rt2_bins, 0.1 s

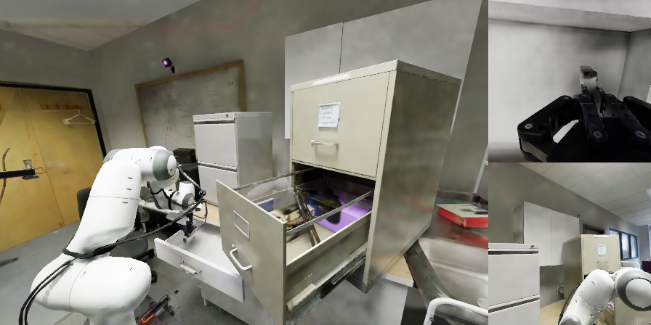R 502 334 -33, -7 9 -99, -11 99 9, 15. Camera -86 -492 638, 81 53 -24, 54 -84 -5

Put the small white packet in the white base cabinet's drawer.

0 128 128 122 128 128 129 254
